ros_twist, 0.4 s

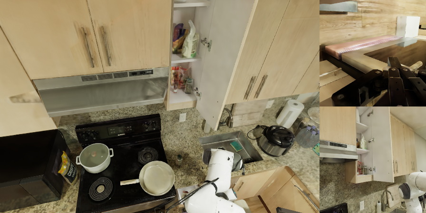R 184 -115 -65, -3 70 -72, 1 72 70, 1. Camera -218 289 1463, 74 -16 -65, -21 -98 0

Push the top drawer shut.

twist: {linear: {x: 0.048, y: -0.002, z: 0.002}, angular: {x: 0.00, y: 0.01, z: -0.14}}
gripper: {position: 0.000}
